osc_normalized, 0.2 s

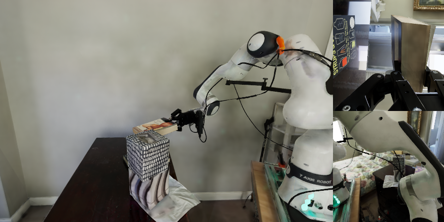R 589 -161 199, 62 78 -13, 7 12 99, 32. Camera 290 671 522, 33 -90 -27, -93 -36 5

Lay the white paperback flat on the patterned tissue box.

[-0.013, 0.050, 0.165, 0.007, -0.008, 0.020, 0.99]
